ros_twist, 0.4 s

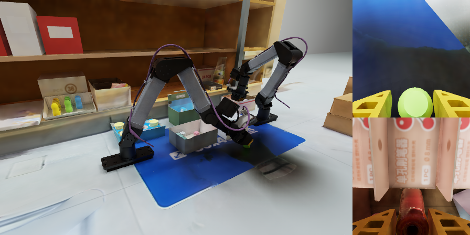R 209 -394 57, 22 1 -98, 5 -100 0, 25. L -155 -97 43, -29 -79 -54, -94 34 1, 34. Camera -624 524 449, 81 -44 -39, -48 -88 0

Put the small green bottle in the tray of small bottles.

right_twist: {linear: {x: 0.003, y: -0.001, z: -0.005}, angular: {x: -0.01, y: -0.03, z: 0.00}}
right_gripper: {position: 0.040}
left_twist: {linear: {x: 0.000, y: 0.000, z: 0.000}, angular: {x: 0.00, y: 0.00, z: 0.00}}
left_gripper: {position: 0.025}
